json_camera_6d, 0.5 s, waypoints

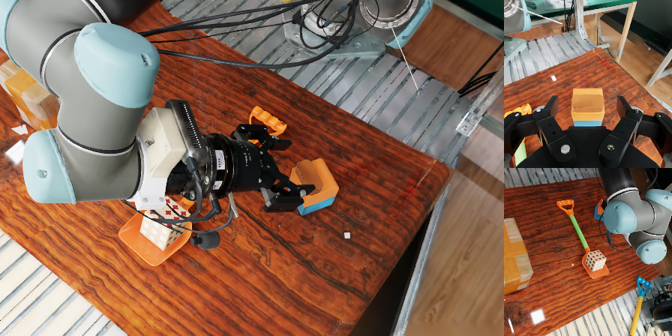R 75 -1 690, 75 1 67, 38 82 -43, 83. Camera 745, 4 -48 -87
{"arm": {"position": [0.075, -0.001, 0.690], "rotation": [0.547, -0.578, -0.606, 0.380, 0.816, -0.435], "gripper": 0.083}}

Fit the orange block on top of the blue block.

{"done": true}
